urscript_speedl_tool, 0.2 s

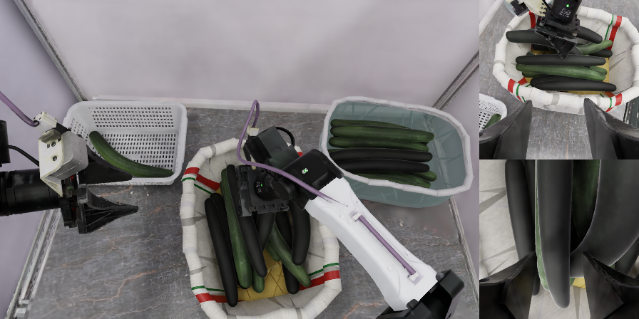R 32 687 260, -34 91 25, 93 29 22, 48. L -170 474 208, 90 32 29, 32 -2 -95, 53. Camera 888, 1 87 49, 100 -1 0

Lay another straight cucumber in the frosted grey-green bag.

speedl(in_tool([-0.016, -0.003, 0.057, -0.05, -0.13, -0.01]), a=5) # right
rq_move(114) # right
speedl(in_tool([0.000, 0.000, 0.000, 0.00, 0.00, 0.00]), a=5) # left
rq_move(98) # left
